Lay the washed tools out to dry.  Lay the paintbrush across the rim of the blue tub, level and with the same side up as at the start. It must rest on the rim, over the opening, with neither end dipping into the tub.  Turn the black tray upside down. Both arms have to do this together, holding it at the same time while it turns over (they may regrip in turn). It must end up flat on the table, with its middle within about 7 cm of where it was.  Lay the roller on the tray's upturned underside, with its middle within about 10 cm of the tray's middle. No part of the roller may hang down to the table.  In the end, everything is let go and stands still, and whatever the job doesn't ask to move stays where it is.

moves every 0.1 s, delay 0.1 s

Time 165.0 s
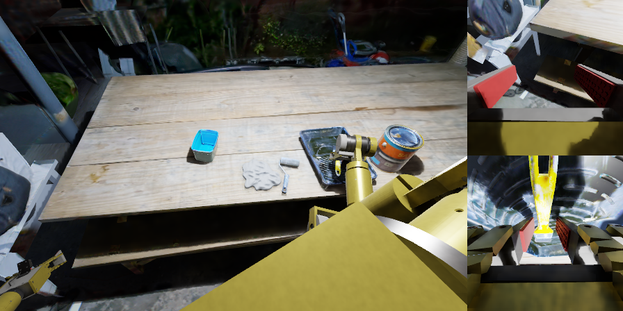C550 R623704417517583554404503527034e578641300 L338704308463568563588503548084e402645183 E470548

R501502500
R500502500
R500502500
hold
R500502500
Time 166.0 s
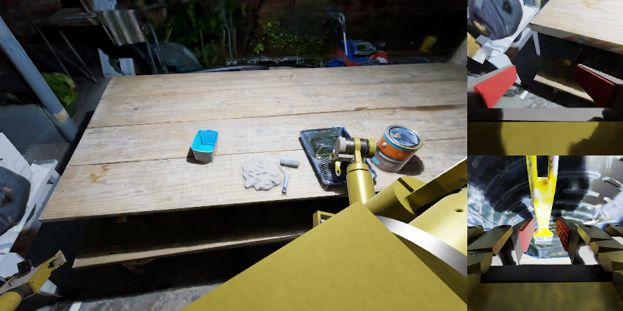C550 R623706417517583554404503527034e581642299 L338704308463568563588503548084e402645183 E470548

hold
hold
R501500500500501500495
R502499500500501500495
R501499500500500500477
R501500500500500500481
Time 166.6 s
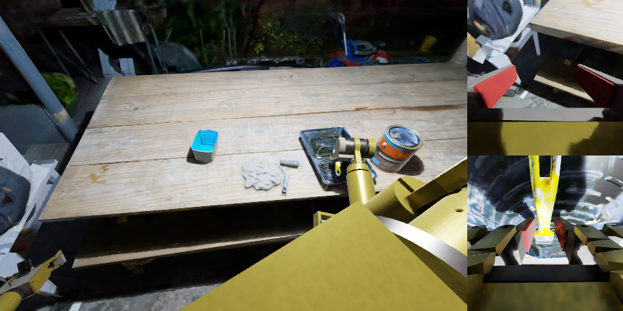C550 R623705417518583554404503527026e581642299 L338704308463568563588503548084e402645183 E470548

R500500500500500500489
R500500500500500500491
R500500500500500500491
R500500500500500500491
R500494500
R500488500
R500475500
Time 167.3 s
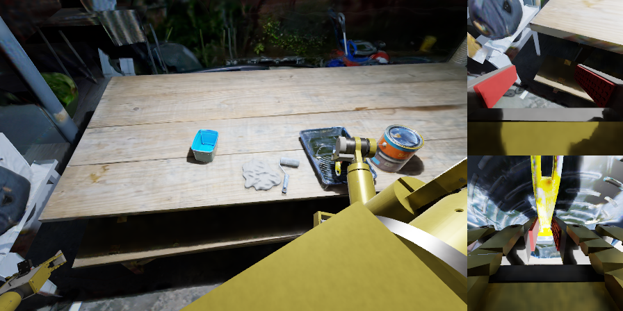C550 R623704416518583553404503527020e581642299 L338704308463568563588503548084e402645183 E470548

R500464501
R500460502
R500461502
R500461502
R500460501
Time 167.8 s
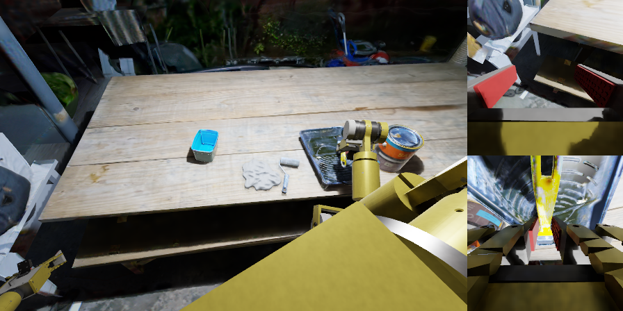C550 R623687416518583553404503527020e581641304 L338704308463568563588503548084e402645183 E470548

R500476502
R500493502
hold
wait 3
R492501505500498500490e499499503
R470503519500492502490e497497508
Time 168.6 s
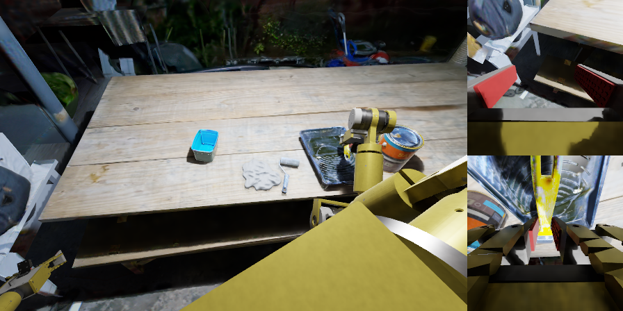C550 R623678417517583554404503527020e581639308 L338704308463568563588503548084e402645183 E470548

R439506535500484504490e494494516
R409506545501477505490e491492521
R384503548502472506490e489489525
R364500544503467506490e487485530
R352496535503465506490e486482533
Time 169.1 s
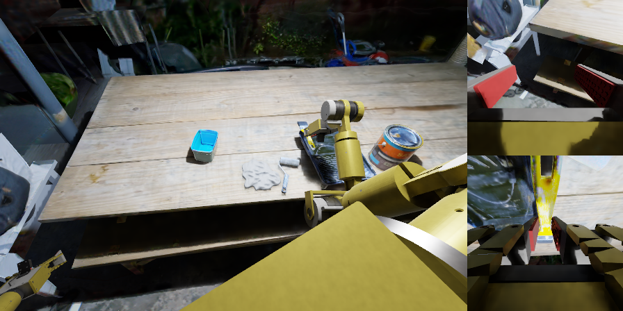C550 R579681438489582556401495487020e577635318 L338704308463568563588503548084e402645183 E470548

R349492520503464506490e485478536
R355490506504464504490e484475535
R366491493503467503490e483472534
R383492483503470501490e484470533
R404494479504473499490e485469530
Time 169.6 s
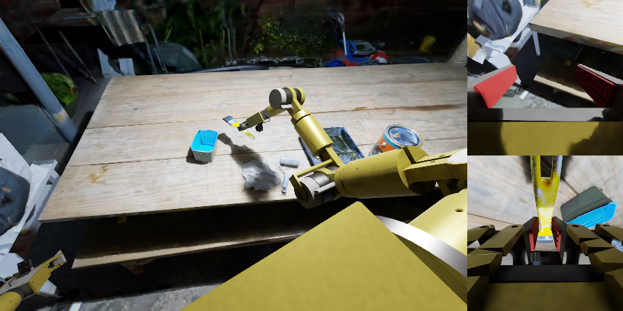C550 R503678444449576540429490430020e569623336 L338704308463568563588503548084e402645183 E470548

R425499479503477498490e486469527
R445502482503482497490e487470523
R463502487503486497490e489474518
R477503492502490497490e491477514
R486502496502493497490e494482511
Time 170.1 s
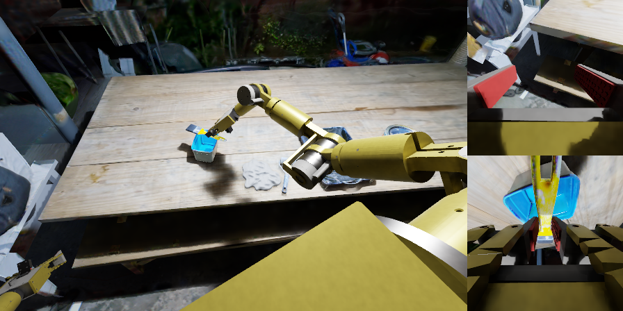C550 R471678435441576525457497410020e563609348 L338704308463568563588503548084e402645183 E470548

R493501499502496498490e497490506
Re499497502
hold
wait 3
R503503502
R505507504
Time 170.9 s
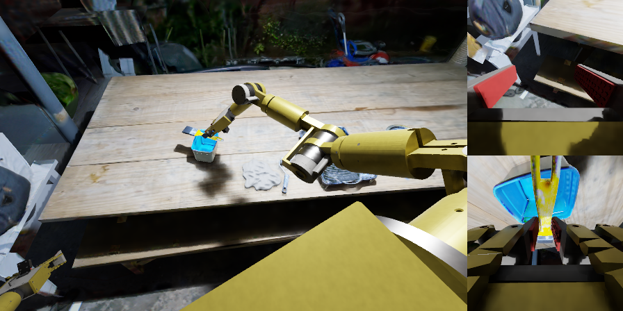C550 R468679434441578523463500407020e561604351 L338704308463568563588503548084e402645183 E470548

R505508505
R504509504
R503509503
R503510503
R502510502
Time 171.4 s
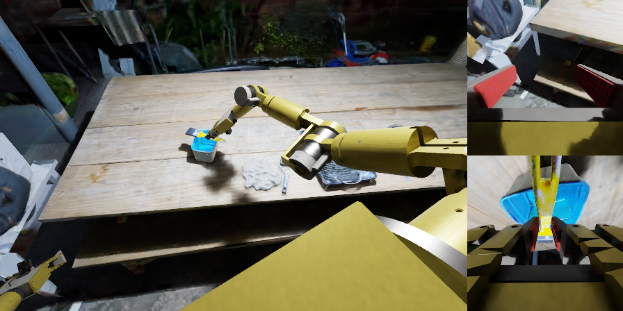C550 R471684437442578523463500407020e561602352 L338704308463568563588503548084e402645183 E470548

R501510501
R501508501
R500506500
R500504500
R500503500
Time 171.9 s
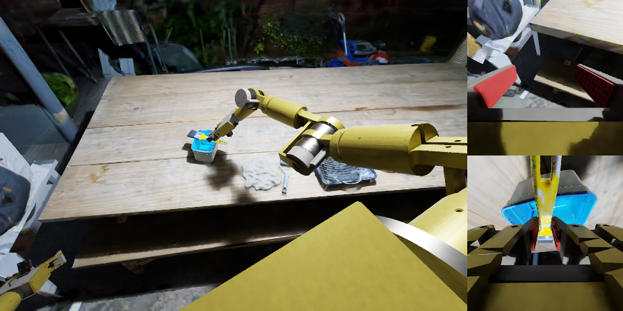C550 R471688438442578523463500407020e559599353 L338704308463568563588503548084e402645183 E470548

R500501500500500500526
R500500500500500500526
R500500500500500500523e498496501
R500500500499500500506
Re498496502
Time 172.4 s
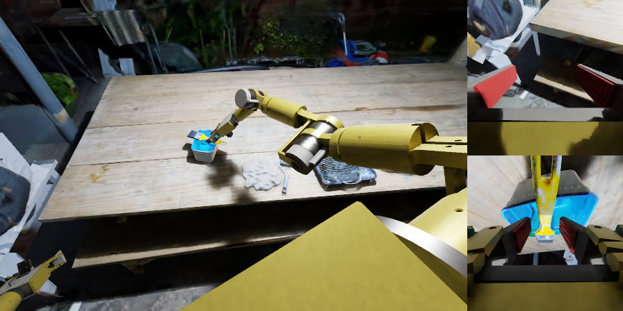C550 R471689438442578523463500407045e559599353 L338704308463568563588503548084e402645183 E470548

hold
hold
R500491499
R500480500
R501475500
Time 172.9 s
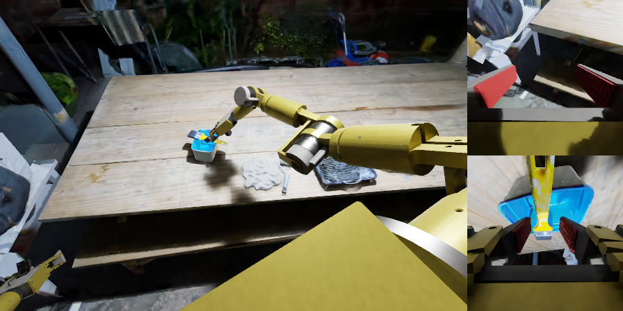C550 R470685437441578523463499407045e559599353 L338704308463568563588503548084e402645183 E470548

R500472500
R500471501
R500471501
R500483501
R500495501
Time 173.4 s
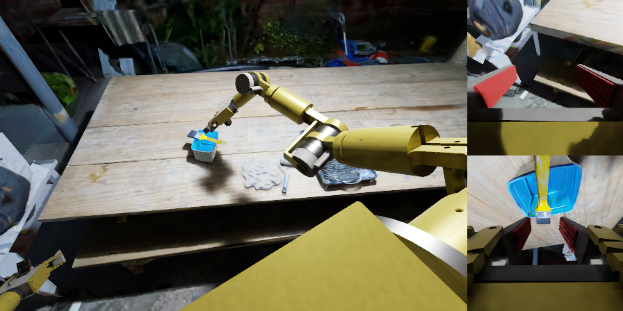C550 R470670437441577523463499407045e563602353 L338704308463568563588503548084e402645183 E470548

hold
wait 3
R501501501501500500500e501504499
R502504507502502501500e502508496
R505508514504505503500e502512493
R509511520505507504500e504519489
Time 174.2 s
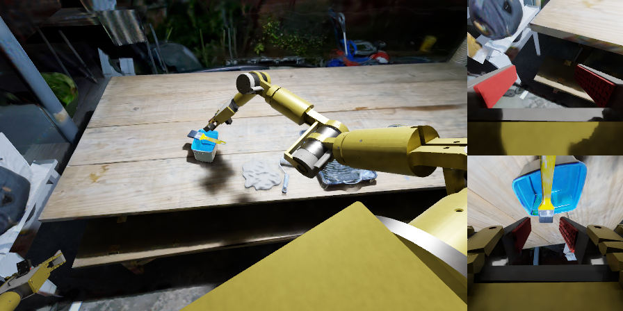C550 R471671440441576526461502408045e563604352 L338704308463568563588503548084e402645183 E470548

R516515525506509504500e504522486
R523516531508512504500e505526482
R533519534510514504500e507530477
R545520534512515504500e509533472
R559522534513516503500e510534468
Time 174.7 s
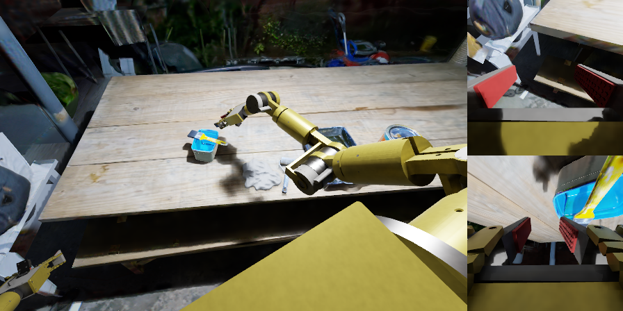C550 R485678456444566550442513419045e566616342 L338704308463568563588503548084e402645183 E470548

R574523530514517501500e511534464
R588522523515518498500e512533459
R601521514516518496500e514532455
R611519502517517493500e515530452
R618516488517515489500e516527448
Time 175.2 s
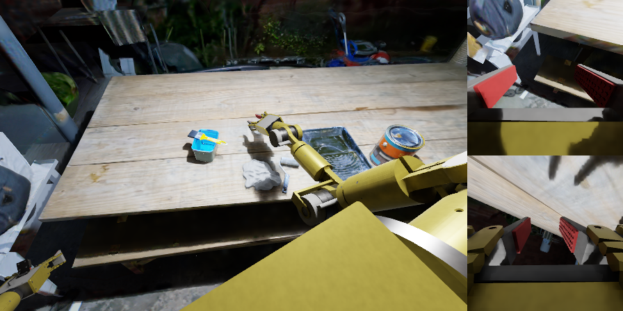C550 R530686469467546582422535449045e572633322 L338704308463568563588503548084e402645183 E470548

R618511474516513486500e516523446
R616506462515511483500e516518445
R609502450514507480500e517514444
R598498441512504478500e518510444
R586497434509500477500e516505444
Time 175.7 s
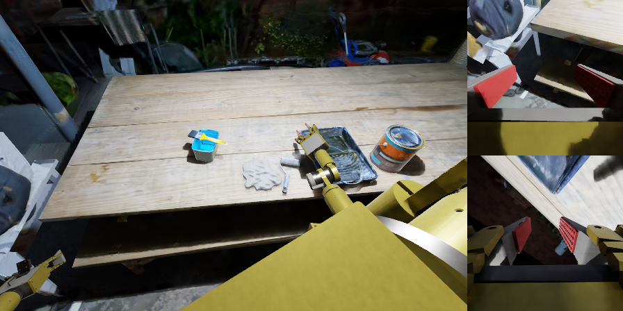C550 R589687451494524597431570479045e580642294 L338704308463568563588503548084e402645183 E470548

R572498429505497476500e514501446
R559501427502495475500e513497448
R547503428499493477500e512494452
R538507429496492478500e511492456
R531510431494491480500e509490459
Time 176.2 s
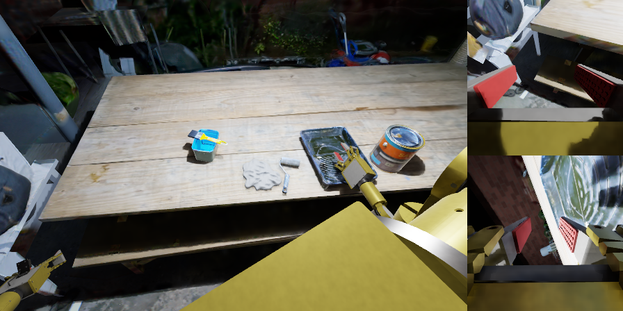C550 R620685414494520598470593479045e587642267 L338704308463568563588503548084e402645183 E470548

R524512435493491483500e508490464
R520513441492492485500e507490469
R517513449492493487500e505490475
R514511458492494490500e504492481
R510509469494496493500e502494486
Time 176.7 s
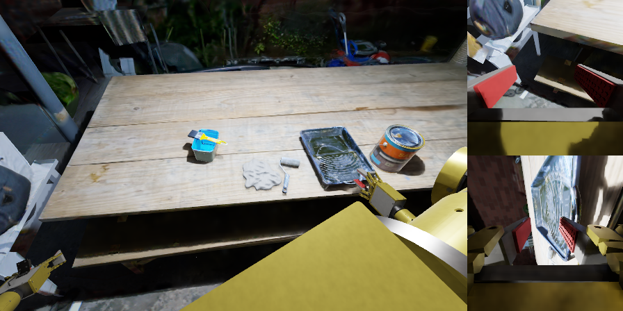C550 R629691383486536592501593464045e590637251 L338704308463568563588503548084e402645183 E470548

R506505482497498496500e501497492
R502502493e500499497
hold
hold
hold
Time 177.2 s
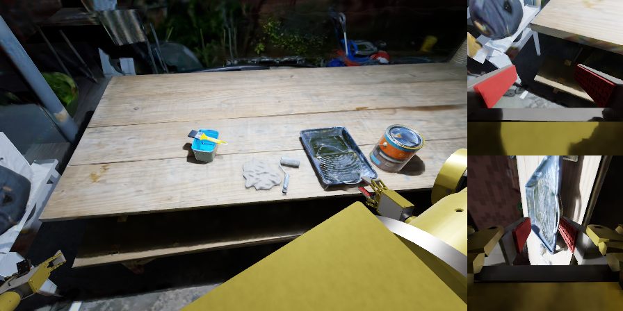C550 R631692377485541590506591460045e591635248 L338704308463568563588503548084e402645183 E470548

hold
R501506500500500500495
R501512499500500500495
R501514500
R500514502
R500512504
R499512506
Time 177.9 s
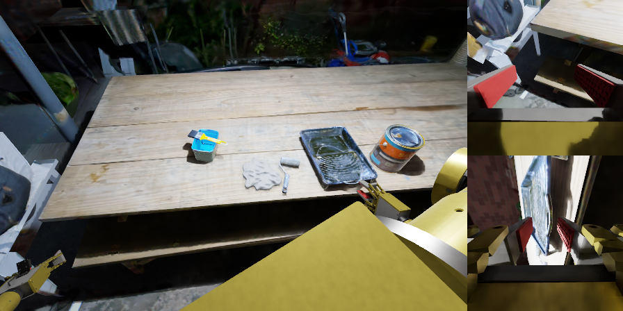C550 R631698376486541590506591460039e591636250 L338704308463568563588503548084e402645183 E470548

R498510509
R498509510
R498507512
R498506512
R498505513
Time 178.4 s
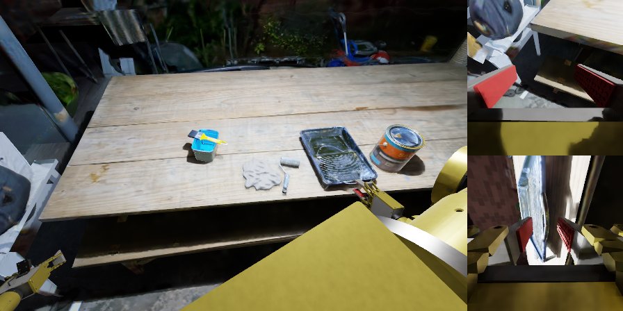C550 R631703381486541590506591460039e591638254 L338704308463568563588503548084e402645183 E470548

R498504513
R497503513
R497503513e507502506
R498502514e507502506
R497502513
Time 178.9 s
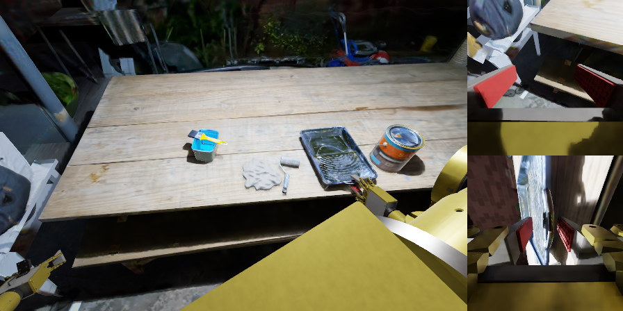C550 R630704388485540590506591460039e593639258 L338704308463568563588503548084e402645183 E470548

R498502509
R498501507
R499501504
R500501503
R500501501500500500460
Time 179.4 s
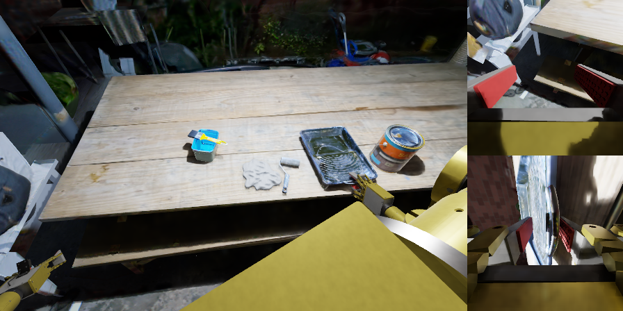C550 R629705392486540590506591460039e594640261 L338704308463568563588503548084e402645183 E470548

R500500500500500500460
R500500500500500500472
R500501500500500500485
R500501500500500500485
R500500500500500500485
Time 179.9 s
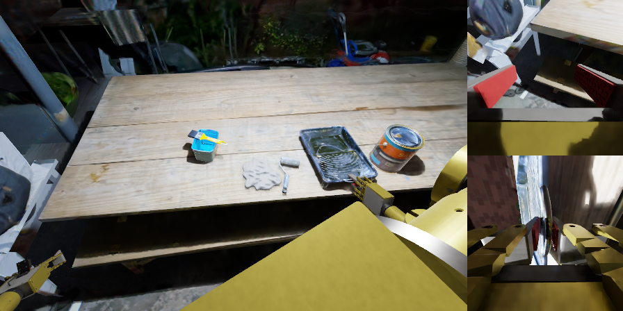C550 R629705392485540590506591460015e594640261 L338704308463568563588503548084e402645183 E470548

R500491500
R500483500
R499470500502497501490
R498460499504494501490
R498456497505494501490
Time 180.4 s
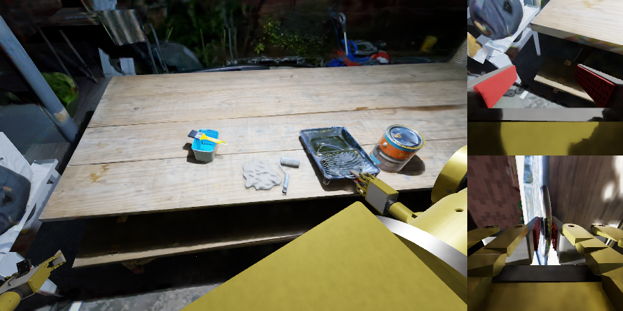C550 R628696392483539591506592462013e596639257 L338704308463568563588503548084e402645183 E470548

R497456497505494501488
R495457496505494501488
R494457495505494500488
R490458493505494500490
R488459492505494501490
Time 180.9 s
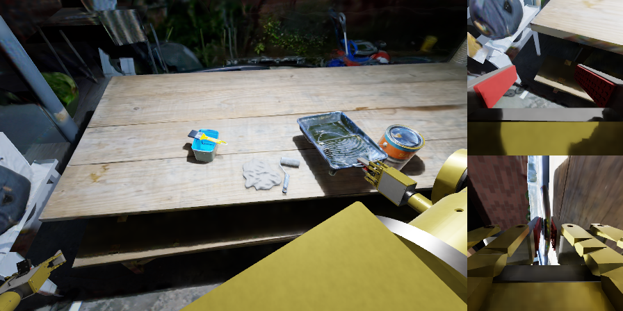C550 R625672390471530591508595471013e602636252 L338704308463568563588503548084e402645183 E470548

R493477495503496501490
R499494499
hold
hold
hold
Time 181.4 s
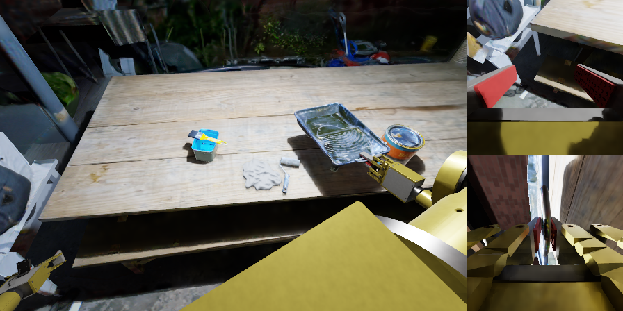C550 R623664389467526591508596475013e605635250 L338704308463568563588503548084e402645183 E470548

R494500502501498500490e500501502
R477496508502494500490e505502506
R455491515503487501490e513503513
R434486518504481501490e520503520
R417483516505476501490e525503526
R404482507505471501490e528502532
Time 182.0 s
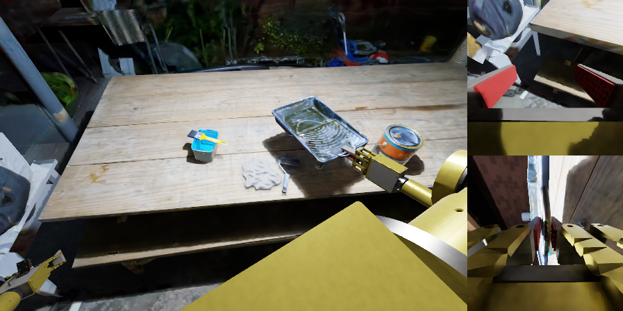C550 R601660395448522582511598482013e611635257 L338704308463568563588503548084e402645183 E470548

R397482494505468501490e530500537
R396484478505466500490e531497540
R400489462504464500490e531494543
R410493448502464499490e529492545
R424498436501465498490e526489544
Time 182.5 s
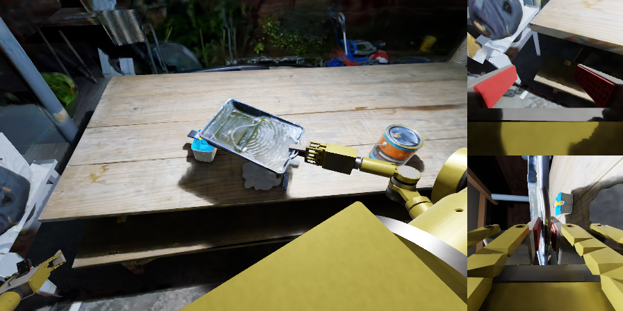C550 R548652385409516538516599498013e626634276 L338704308463568563588503548084e402645183 E470548

R441503430500466498490e523487542
R456507427498469498490e520486541
R471508430498472497490e517485535
R484509437498476497490e513486531
R493508448498481497490e510488524
